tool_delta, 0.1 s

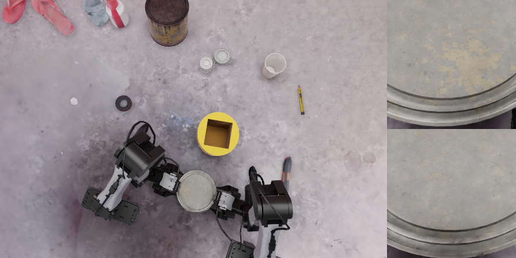R 82 1217 -124, -76 61 21, 32 8 94, 84. L -77 1217 -63, 71 64 -31, -35 -7 -93, 84. Camera 1291, -1 99 13, 100 1 0

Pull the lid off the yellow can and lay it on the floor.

R494521522494511487498 L495483522505513514499
